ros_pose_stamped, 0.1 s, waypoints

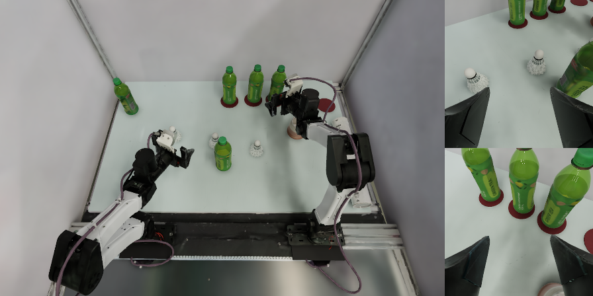R 510 -193 164, 85 47 -23, 48 -88 -2, 86. L 292 182 161, 87 -46 -17, -47 -88 0, 85. Camera -178 4 939, 51 3 -86, 1 -100 -2
right_pose: {position: {x: 0.5099, y: -0.1927, z: 0.1640}, orientation: {x: -0.760, y: -0.189, z: -0.600, w: 0.161}}
right_gripper: {position: 0.0857}
left_pose: {position: {x: 0.2921, y: 0.1823, z: 0.1611}, orientation: {x: 0.744, y: -0.185, z: 0.624, w: 0.153}}
left_gripper: {position: 0.0854}

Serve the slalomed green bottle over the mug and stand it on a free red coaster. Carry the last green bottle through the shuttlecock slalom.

right_pose: {position: {x: 0.4400, y: -0.1569, z: 0.1659}, orientation: {x: -0.718, y: -0.295, z: -0.584, w: 0.237}}
left_pose: {position: {x: 0.3320, y: 0.2380, z: 0.1516}, orientation: {x: 0.767, y: -0.135, z: 0.618, w: 0.110}}
